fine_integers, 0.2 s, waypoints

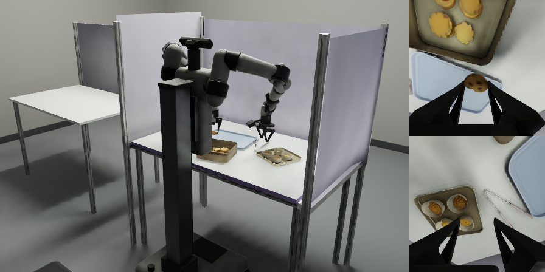R 425 -172 90, -1 0 -100, 56 83 0, 68. L 336 115 91, 1 0 -100, -50 86 -1, 46. Base. Camera -1313 -1148 819, 73 59 -34, 63 -78 0
42542,-17188,8967,-9205,-29950,19,6780,33593,11471,9120,-8180,30213,-92,4571,0,0,0

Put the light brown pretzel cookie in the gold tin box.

43775,-16132,8894,-7111,-30495,41,6834,31534,10357,8831,-10176,29664,34,4416,0,0,5
